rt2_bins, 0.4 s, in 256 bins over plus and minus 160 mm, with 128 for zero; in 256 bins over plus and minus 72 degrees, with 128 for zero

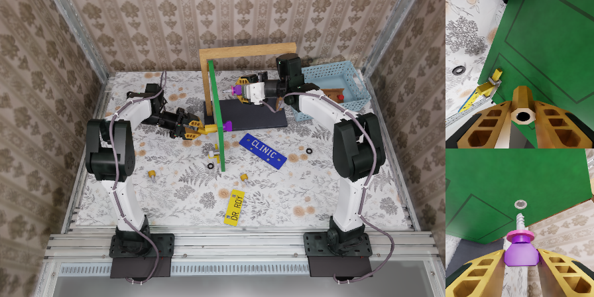R 457 -12 223, 28 90 -33, 64 8 77, 33. L 355 127 141, -3 -89 -46, 58 -39 71, 24. Camera -181 22 950, 49 3 -87, 0 -100 -3

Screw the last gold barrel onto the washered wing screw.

0 128 128 128 128 128 128 255 158 137 142 112 129 138 254
